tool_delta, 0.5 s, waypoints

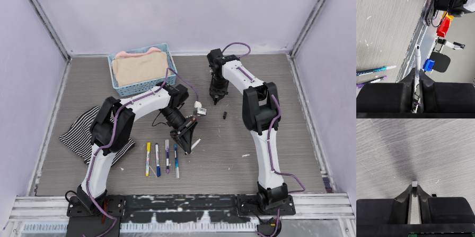R 155 919 623, 7 97 24, 97 0 -25, 12. L 22 836 341, 61 50 -61, 37 -86 -34, 8. Camera 949, -2 87 49, 100 2 0

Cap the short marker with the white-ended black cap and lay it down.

R469508389515512535488 L500500500500500500492
